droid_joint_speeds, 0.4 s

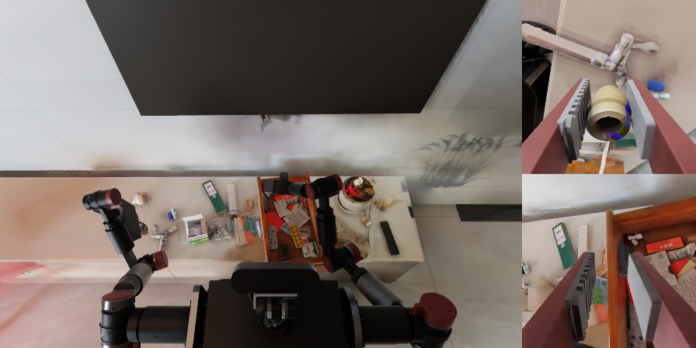R joints 152 -117 -96 -82 -2 107 24, 498 -23 277, 54 33 -77, 8 -94 -34, 21. L joints -123 -80 72 -111 -18 141 -108, 379 504 150, 11 -21 -97, 91 41 2, 24. Camera -102 19 1236, 57 1 -82, 0 -100 -1

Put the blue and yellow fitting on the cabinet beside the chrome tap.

[0.00, 0.00, 0.00, 0.00, 0.00, 0.00, 0.00, 0.73, 0.44, 0.12, -0.03, 0.30, 0.18, -0.61, 0.10, 0.81]
